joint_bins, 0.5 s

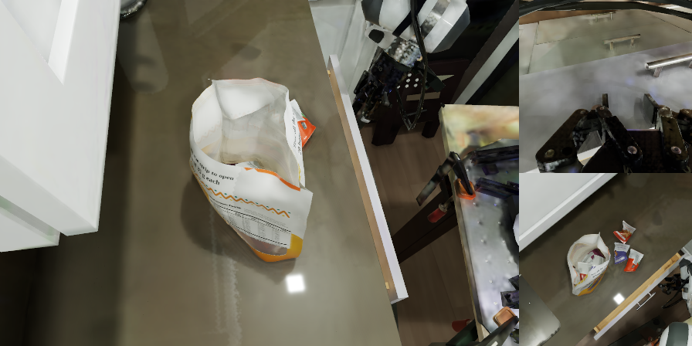R joints -33 32 -17 -134 71 138 -116, 336 -298 -76, 36 34 -87, -14 94 31, 50. Camera 533 227 630, 3 -45 -89, -100 -7 0

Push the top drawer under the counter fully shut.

128 133 135 136 139 125 128 145
